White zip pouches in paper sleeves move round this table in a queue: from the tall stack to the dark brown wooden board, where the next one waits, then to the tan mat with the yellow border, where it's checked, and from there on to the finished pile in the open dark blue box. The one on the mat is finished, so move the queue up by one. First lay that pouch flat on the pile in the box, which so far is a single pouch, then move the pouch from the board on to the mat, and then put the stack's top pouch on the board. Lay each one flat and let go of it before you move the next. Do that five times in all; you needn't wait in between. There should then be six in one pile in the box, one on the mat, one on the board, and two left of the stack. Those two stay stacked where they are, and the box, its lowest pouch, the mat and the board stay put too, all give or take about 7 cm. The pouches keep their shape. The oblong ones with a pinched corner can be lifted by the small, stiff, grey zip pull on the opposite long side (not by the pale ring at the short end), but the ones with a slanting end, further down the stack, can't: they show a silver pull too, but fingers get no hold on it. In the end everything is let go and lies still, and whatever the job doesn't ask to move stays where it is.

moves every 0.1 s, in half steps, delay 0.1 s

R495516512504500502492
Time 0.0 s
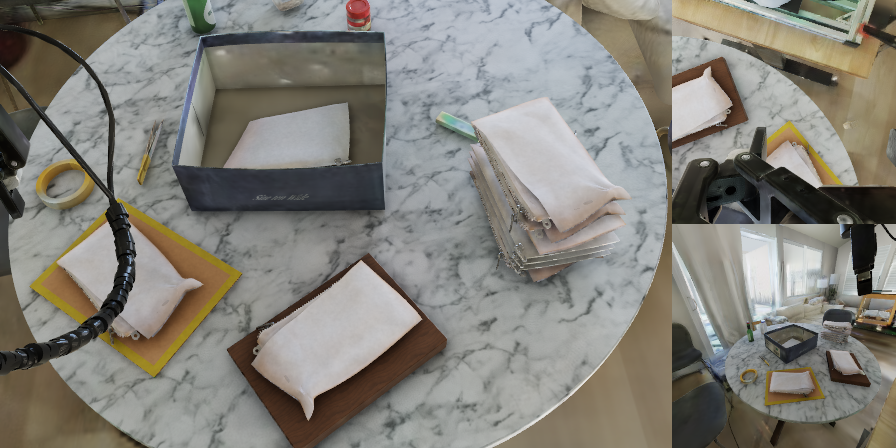C556 R415613326510596474403504475088e450551233

R489534528508500506492
R483556544513500510486
R479572552515502511491
R478568545513500512494
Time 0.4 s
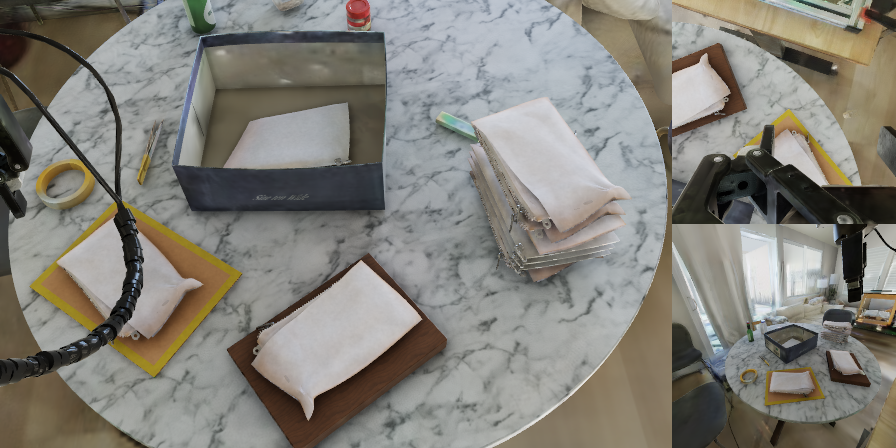C556 R414617331508597478403503476074e450551234

R477570544513500512492
R474572546515500514492
R474576549516500515495
R474582546516500515492
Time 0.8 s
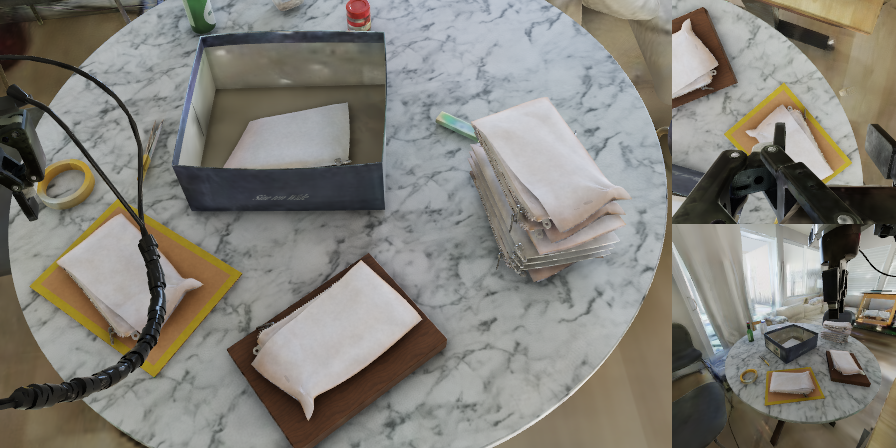C556 R411627339503599486403500477063e450551236

R476586542515500514491
R477588538513500512494
R479592531512500511492
R482596526511500509492
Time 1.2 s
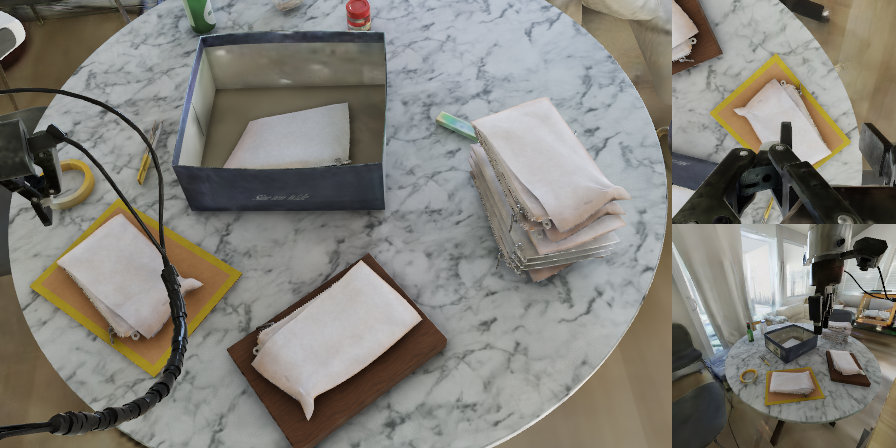C556 R408639346498600493403496477053e449550239

R486596520508498509495
R489598512507498508492
R490600506504498507492
R491598502502498506494
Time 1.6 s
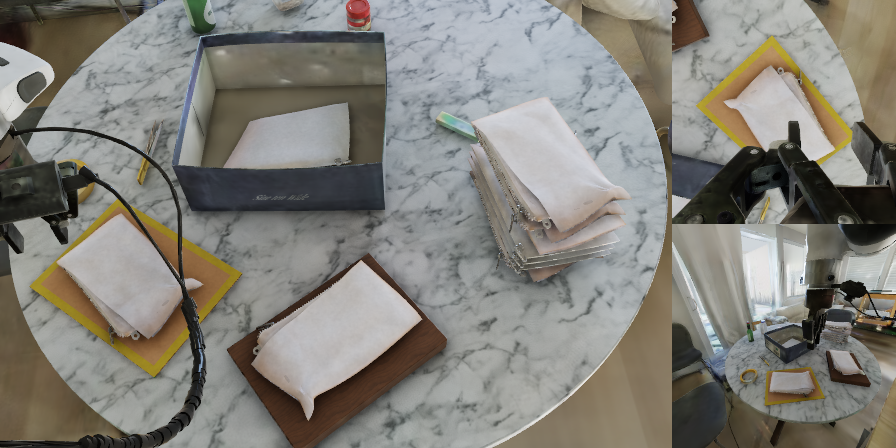C556 R407653350495600497403495477041e448549244

R493600498501498504492
R493600498501500504492
R495598497500500503495
R495600497500500503492
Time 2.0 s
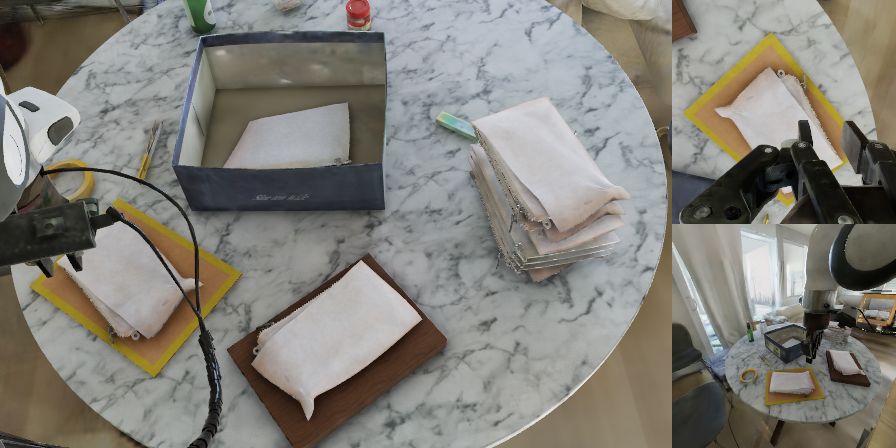C556 R406668350494600498403494477030e447549251

R495600497500500503492
R496594498500500503494
R497570497
R499560498501500502492
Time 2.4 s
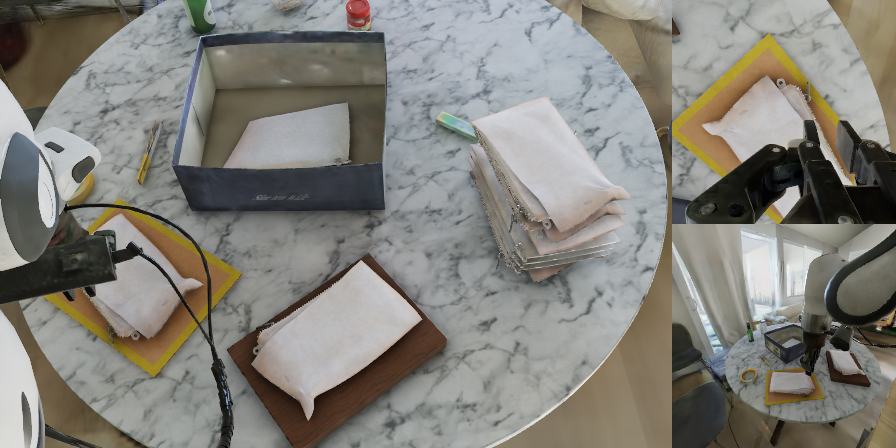C556 R406682350494600498403493477022e445549261

R500550500501500502492
R502544499503498500495
R503540500
R504534499
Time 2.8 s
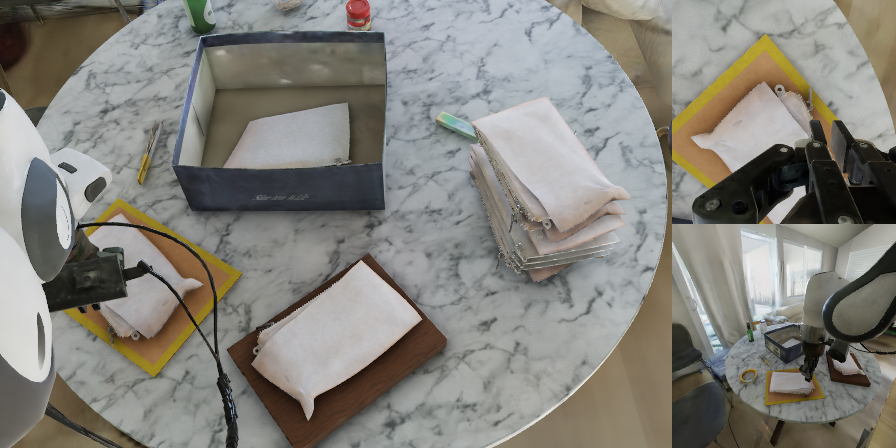C556 R405690350493600498403492477014e444550267

R506530500
R507526499
R507524499
R507522499
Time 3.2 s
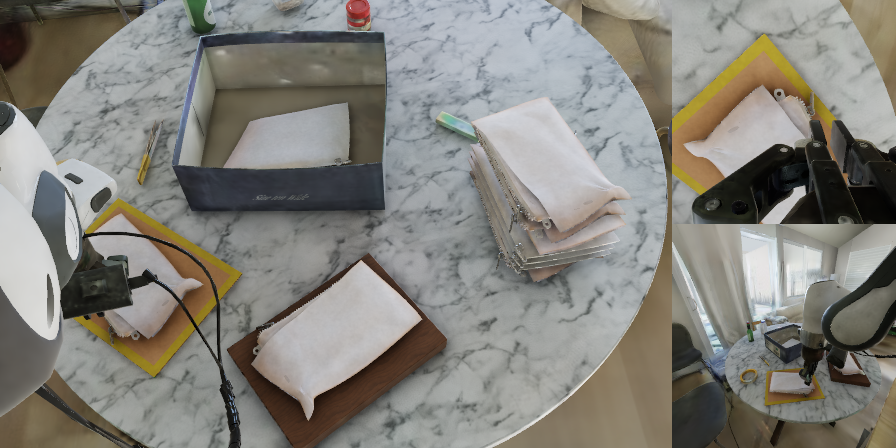C556 R405694350492600498403492477014e444550271

R507520499
R507514499
R508508501
R508504501
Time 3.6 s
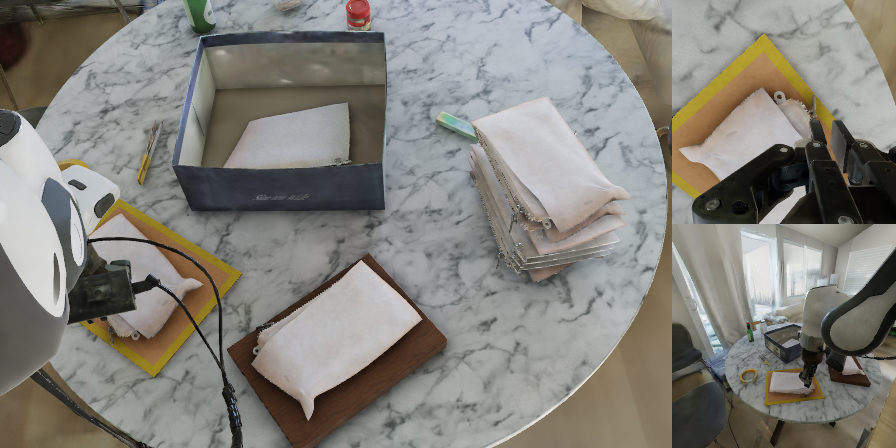C556 R405697350492600498403492476014e444551274

R508502501
R508502501
R508502501
R507502499
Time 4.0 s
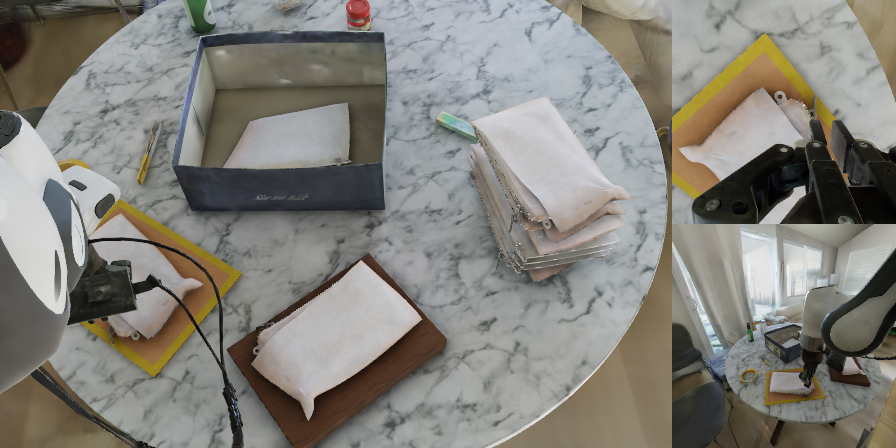C556 R405697350492600498403492476014e444551274

R506500498
hold
hold
hold
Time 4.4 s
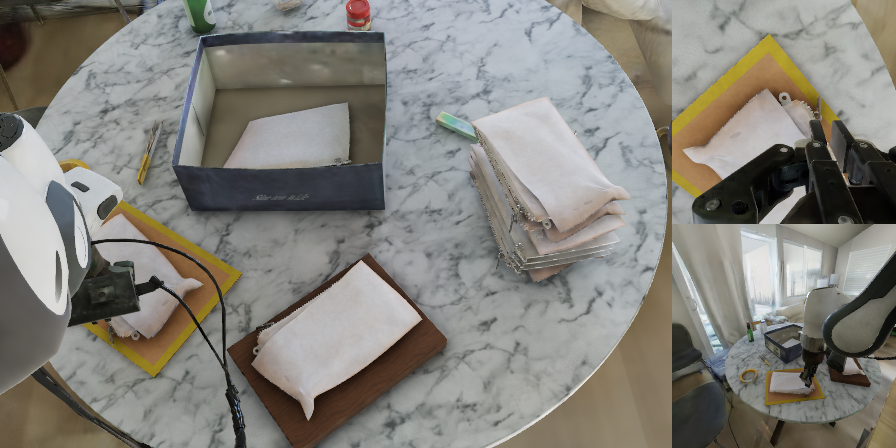C556 R406697350493600498403493476014e444551274

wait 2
R496506493
R493514485
R490534479
R486550478
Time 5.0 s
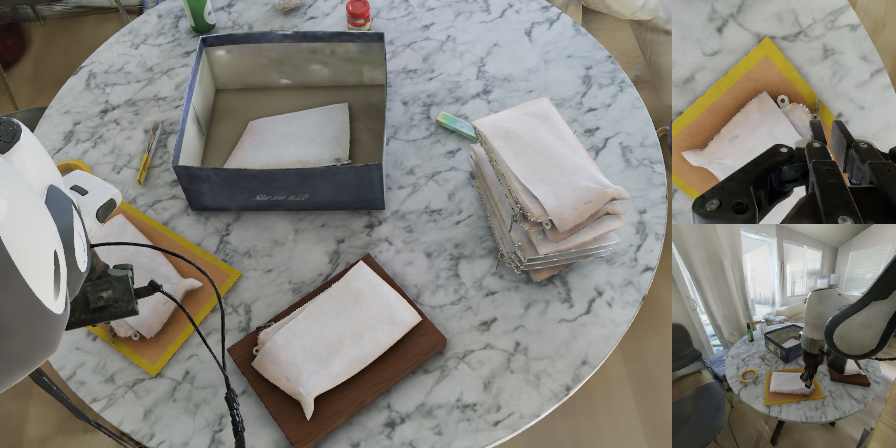C556 R405698349493600499403493476014e443551275

R488548484
R488550489
R490548495
R490542498
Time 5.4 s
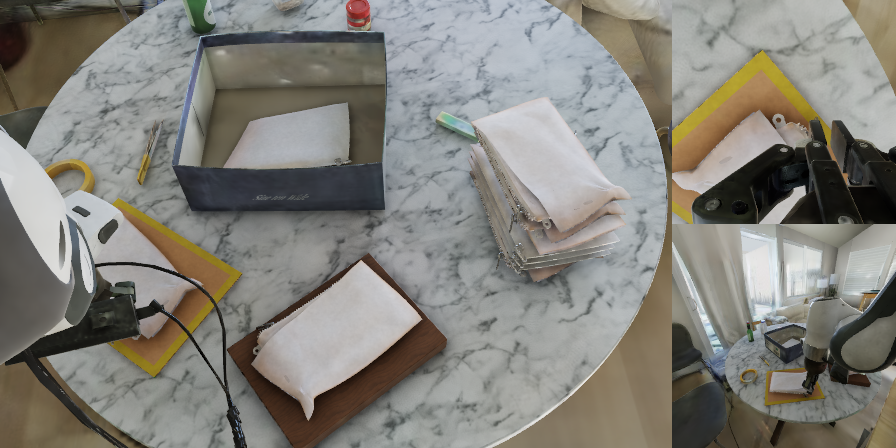C556 R405704346493600499403493476014e443552278

R492538499
R494534500
R497526503
R498524504
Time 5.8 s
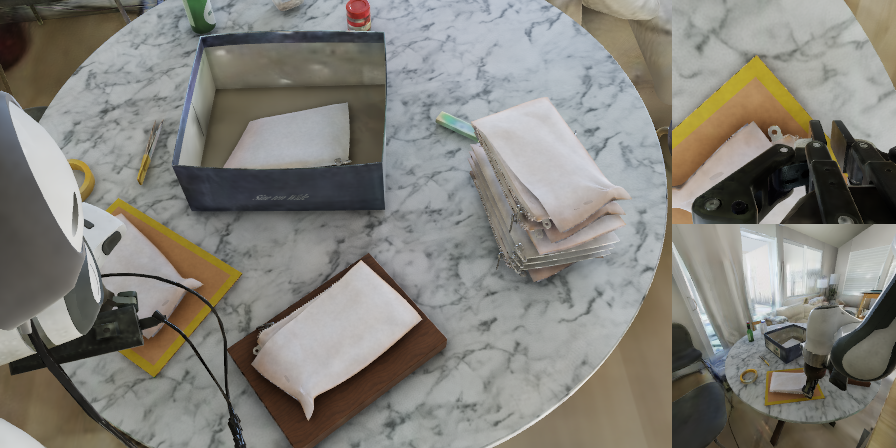C556 R404708345493600499403493476014e442554283

R497524505
R497522505
R495524504
R494524505
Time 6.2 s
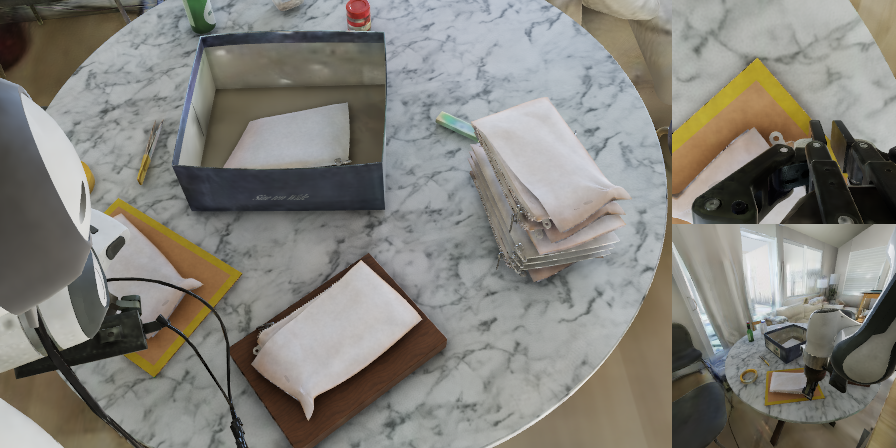C556 R404711345493600499403493476014e442555286

R494520505
R494516505
R495510507
R494508508
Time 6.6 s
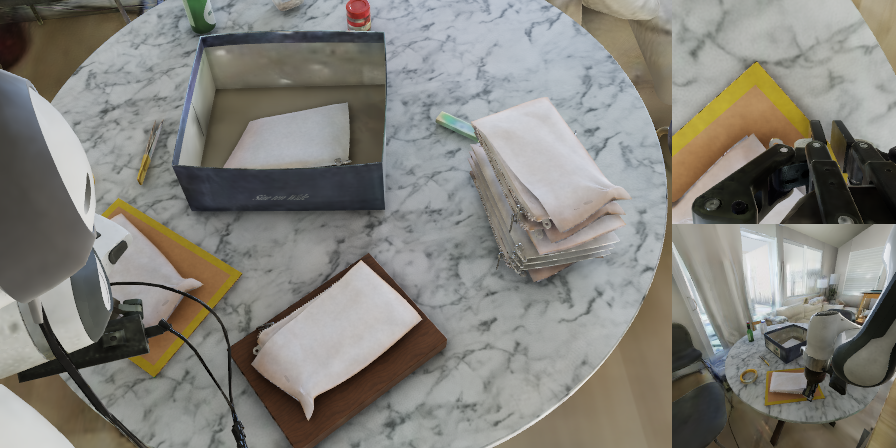C556 R404712345493600499403493476014e442556287

R494506508
R495506507
R498504504
hold
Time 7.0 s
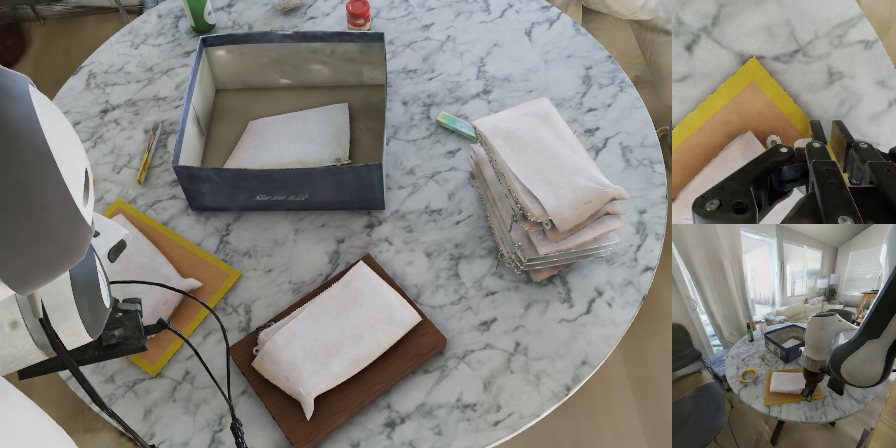C556 R404713346493600499403493476014e441556289

hold
hold
hold
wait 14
R502498499500502500486
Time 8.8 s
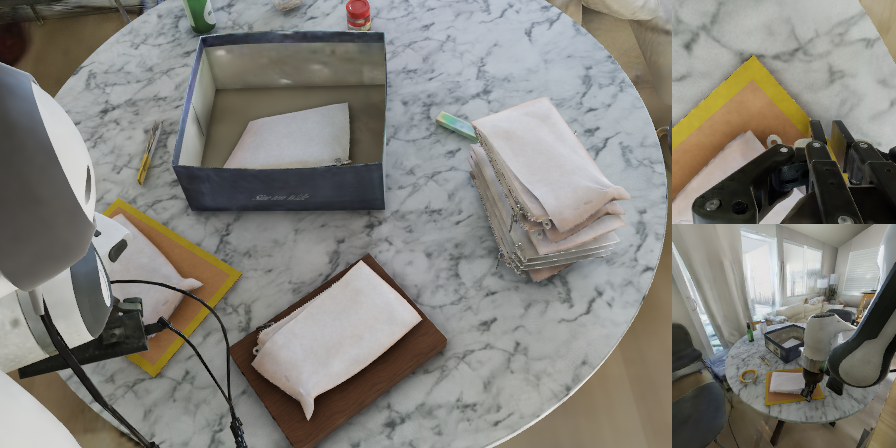C556 R404714346493600498403493476014e441556289

R502498499500502500486
R500498497500502500489
hold
hold
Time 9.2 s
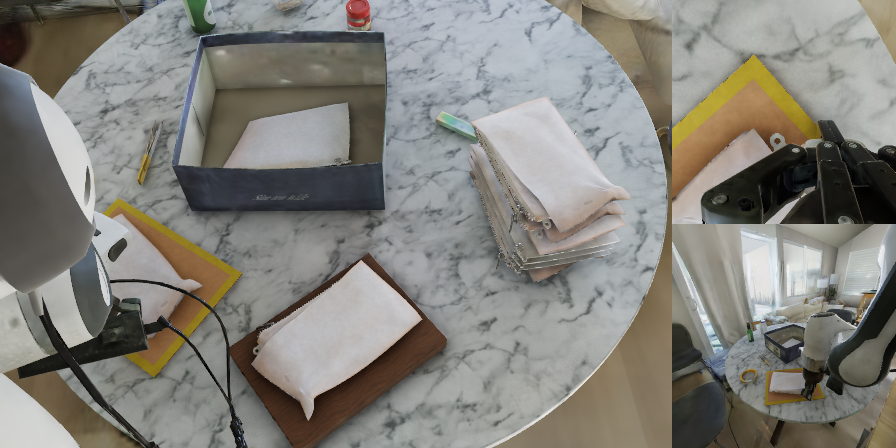C556 R404713346493600498403493476001e441556289

hold
hold
hold
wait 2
R498490501
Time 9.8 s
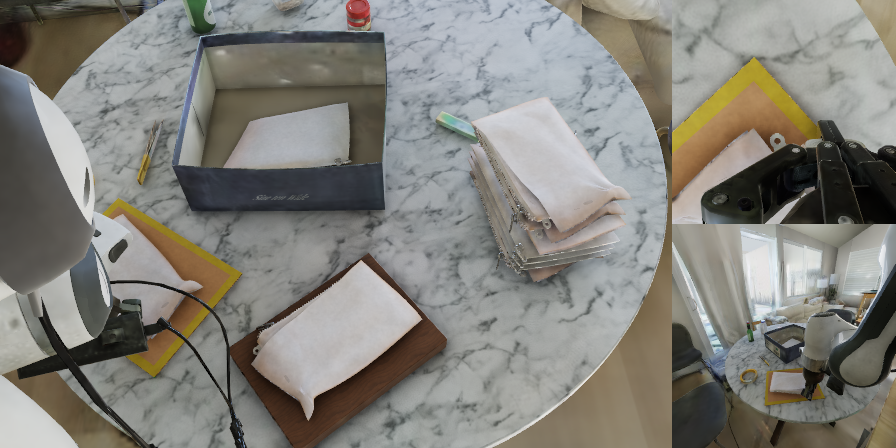C556 R404713346493600498403493477001e441556288

R498478501
R498454501
R500434500
R503416500
R506406500
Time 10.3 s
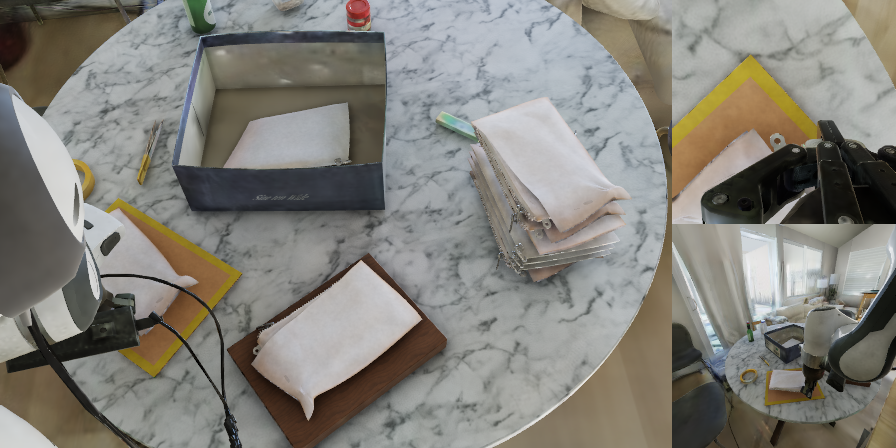C556 R403708346493600498403493478001e442554283

R506428500
R507456499
R506482498
R503498497
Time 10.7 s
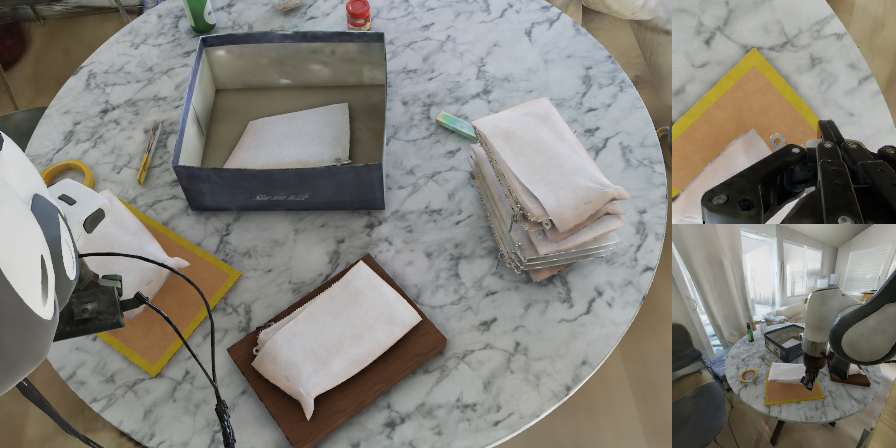C556 R403697346494600499402494479001e443551272

R502504499
R500504503
R498502504
R498502504
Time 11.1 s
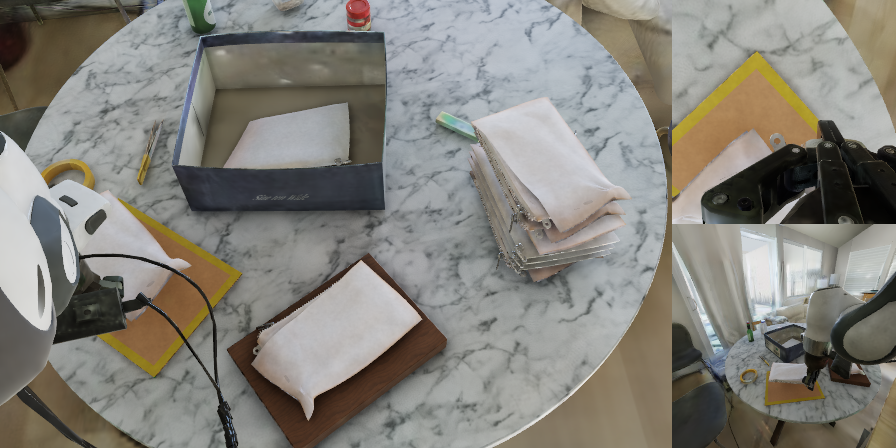C556 R404697346494600499403494478001e443550271

R498502504
R497502503
R497502503
R497502503
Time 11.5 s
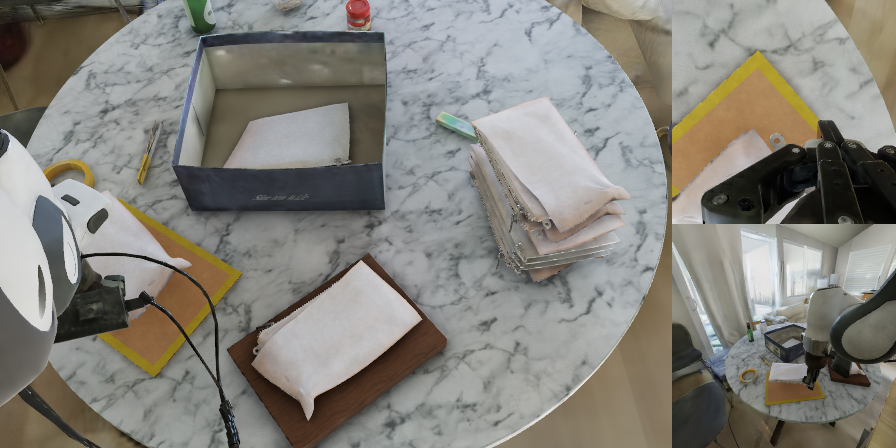C556 R404697346493600499403493477001e443550271

R497502503
R497502503
R498502504
R497500505
R497500505
R498500504
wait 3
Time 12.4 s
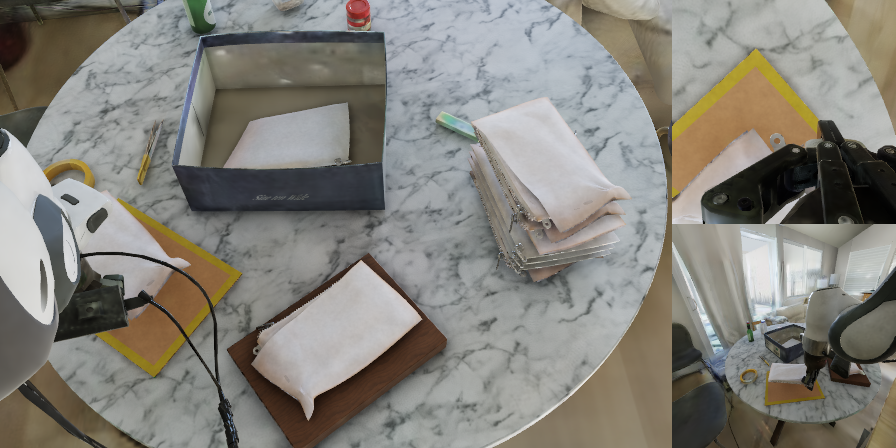C556 R404697346493600498403493477001e443550272

hold
R500484500
R500470500500498500499
R507440505500496500499
R514414507499492498499
R542394527499486498499
R565384547502478499499
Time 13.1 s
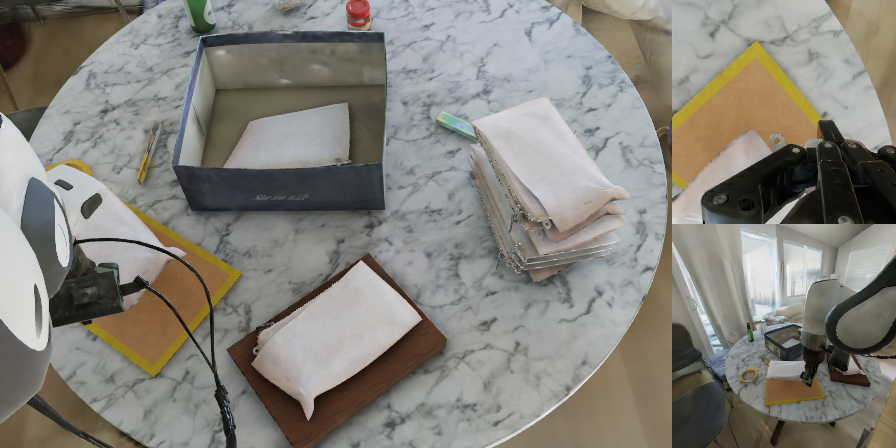C556 R404691348493600498404492475001e444550268

R579406558500476500499
R583434560500476500499
R581458557499476498499
R558478537497482497499
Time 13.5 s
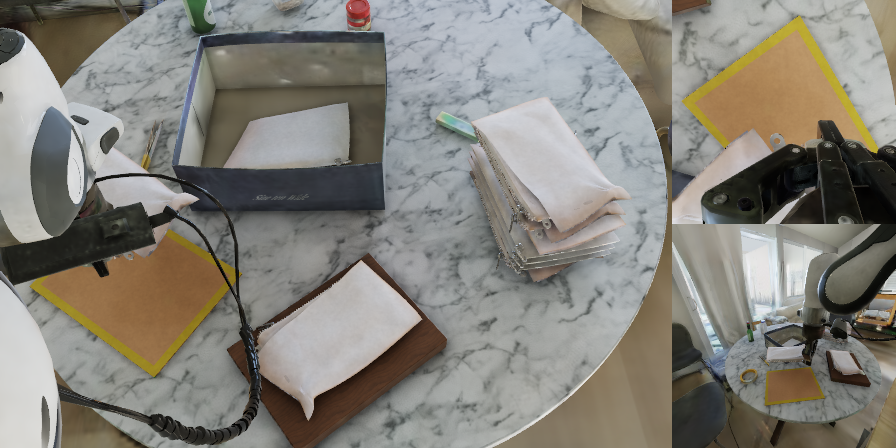C556 R414678357492600498407492465001e447549262

R556490541499480496499
R560496548498478494499
R571498558498476494499
R559500547496482495499
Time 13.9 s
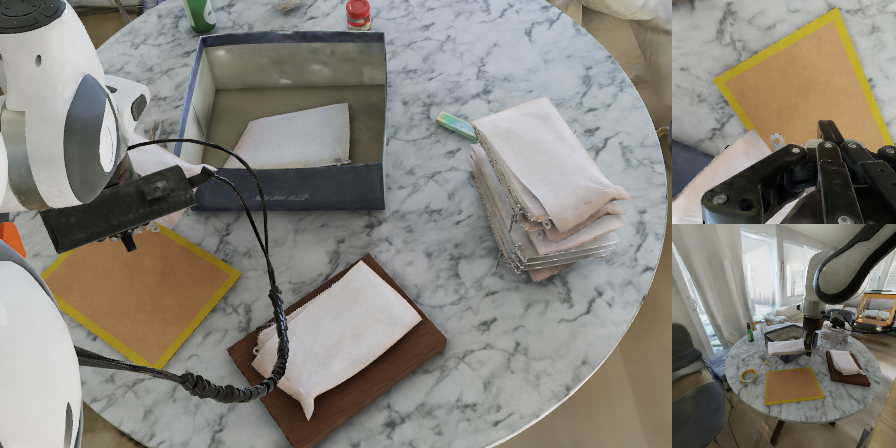C556 R422675364492600498410492456001e448549265

R560500551496482495499
R563500554496480495499
R572500562497476497499
R559500550497480497499
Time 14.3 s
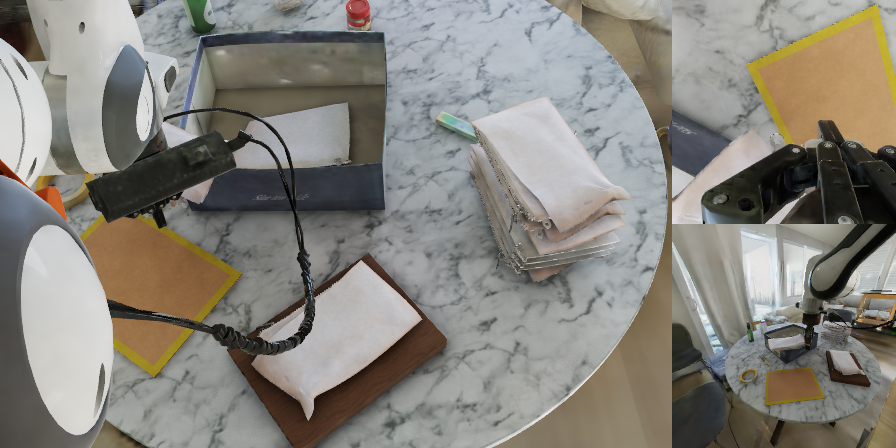C556 R430675372492600498415492449001e449550271

R563502551496480495499
R564502553496480495499
R571500561498476494499
R557502548498482494499
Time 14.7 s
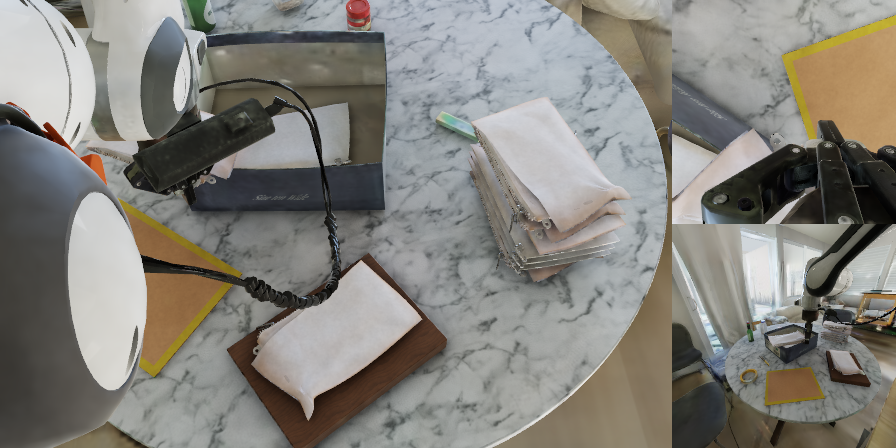C556 R439674380492600497420492441001e451551277

R560502551496480495499
R563502554496480495499
R573500564496476495499
R561502550496482495499
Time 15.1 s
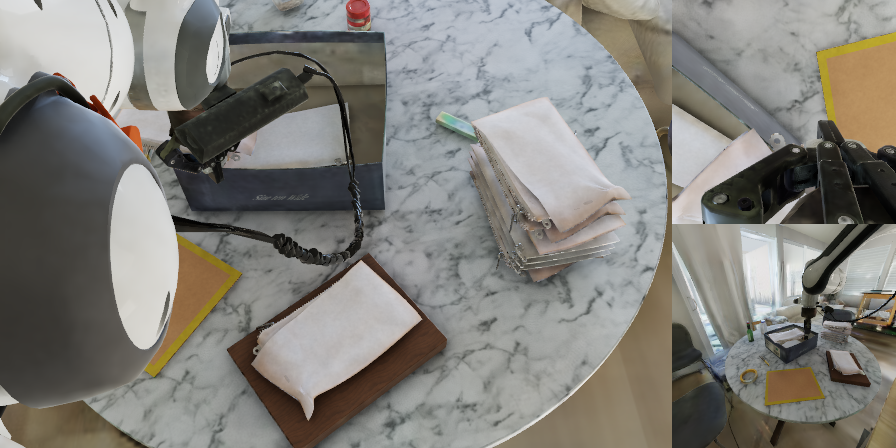C556 R447674388492600497425492434001e453553283

R564504553496482495499
R564504556496480495499
R572502562498476494499
R559502550498480494499
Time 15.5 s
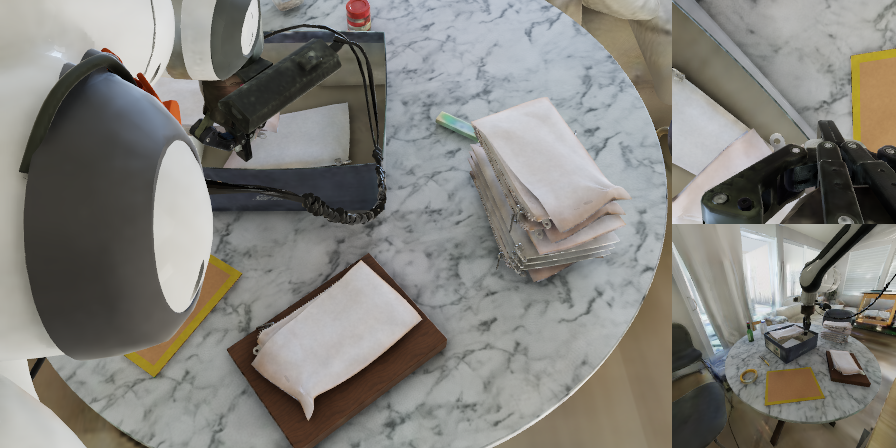C556 R456673396493600497432492428001e455556290

R561506553495480494499
R564510556495480494499
R573510564496478495499
R560510551496482495499
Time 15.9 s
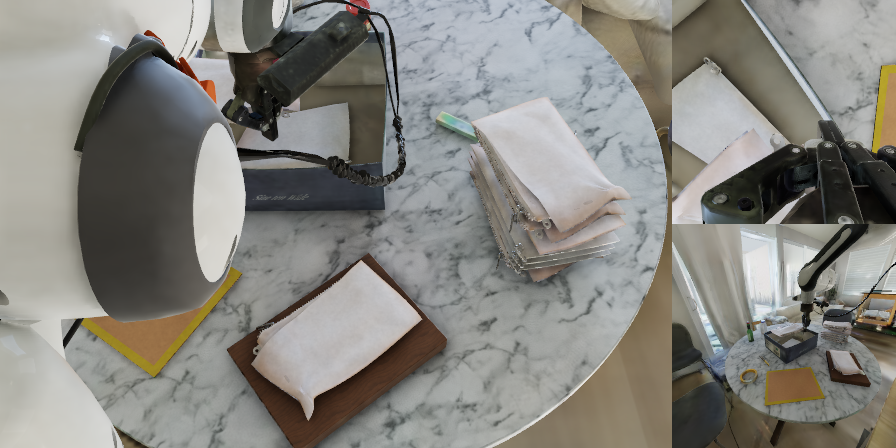C556 R464673403493600496439493421001e457559296

R564520553496482495499
R564530556495480494499
R569536562496478493499
R556532550496482493499
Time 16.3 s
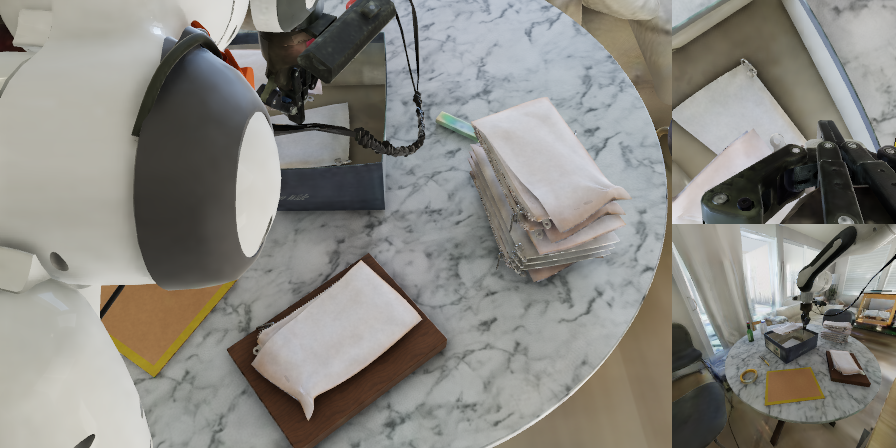C556 R472675411494600496446493416001e460564303

R548550540496486495499
R541566536496486495499
R540582534496486495499
R532566528498490494499
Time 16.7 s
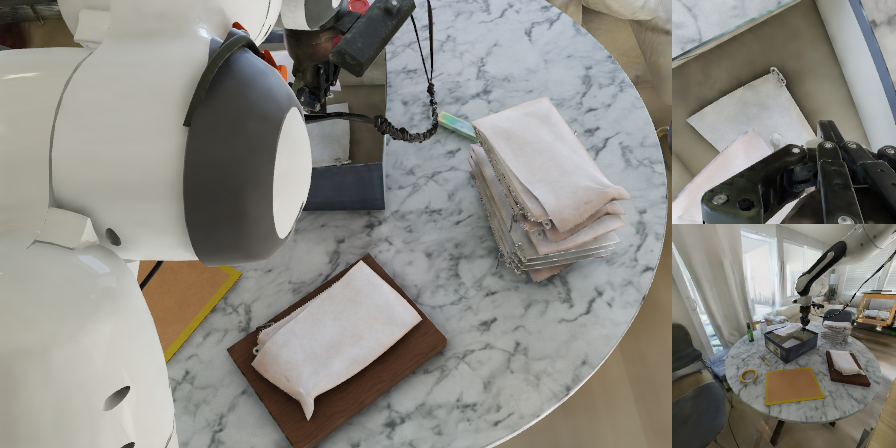C556 R479682417494600495451492413001e463570310

R525574523499492493499
R517576517499494493499
R512572514500496494499
R509570511500496494499
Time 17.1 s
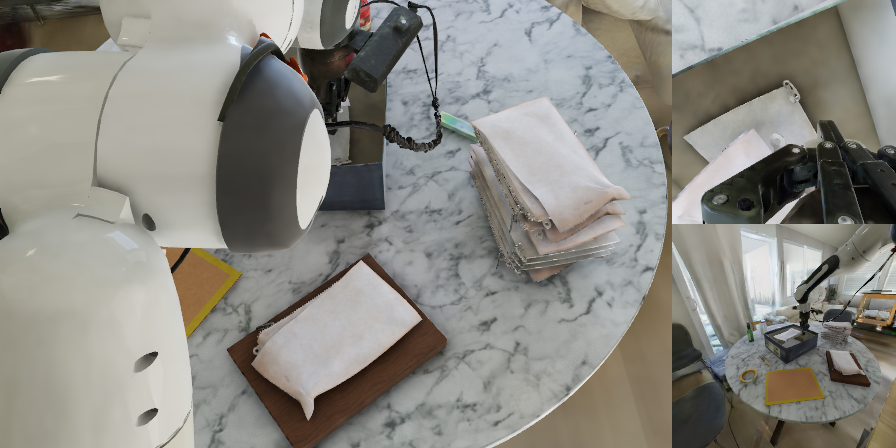C556 R481692419494600493454491412001e465576316

R509560511502496493499
R511552509502496493499
R509538508502498493499
R508532506502498493499
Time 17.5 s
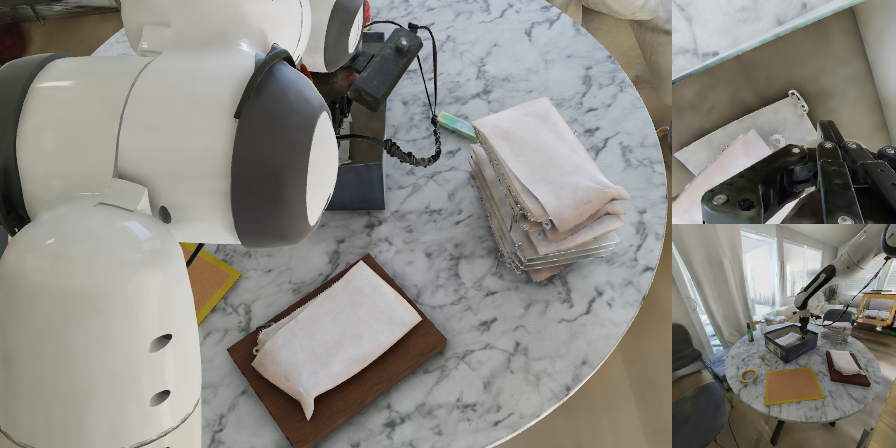C556 R481701419494600493454491412001e466580319

R508528506502498493499
R508528506500498494499
R508522506500498494499
R508524506500496494499
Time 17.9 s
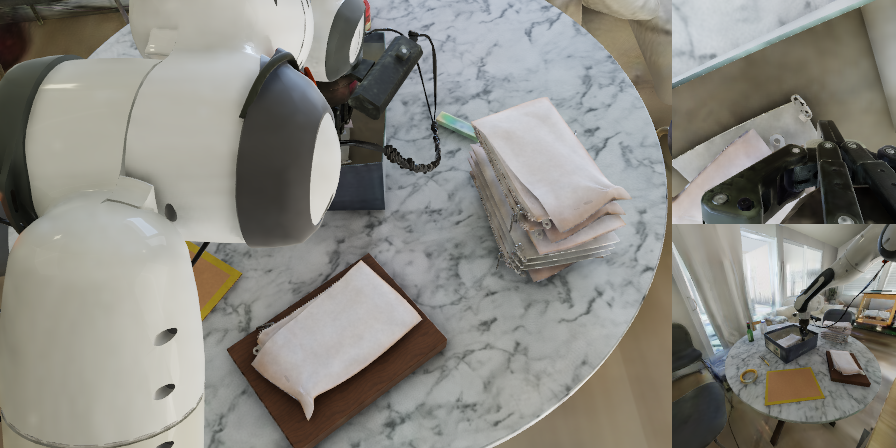C556 R481704419494600493454491412001e466581320

R508524506502496493499
R508520506502496493499
R507520505502498493499
R507518505500498494499
